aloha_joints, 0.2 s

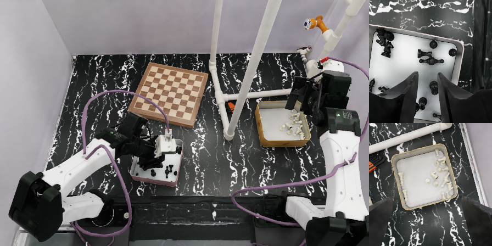R joints -7 60 66 -43 5 3, 294 -356 276, 78 -20 -59, -23 -97 3, 92. L joints -31 66 40 -36 37 49, 167 110 100, 0 -71 -70, -100 -1 1, 25. Camera -188 22 969, 51 1 -86, 1 -100 -1
[-0.536, 1.158, 0.694, -0.629, 0.643, 0.850, 0.27, -0.127, 1.039, 1.155, -0.757, 0.083, 0.053, 1.00]

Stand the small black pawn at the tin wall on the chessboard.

[-0.563, 1.222, 0.748, -0.676, 0.683, 0.935, 0.26, -0.127, 1.039, 1.155, -0.757, 0.083, 0.053, 1.00]
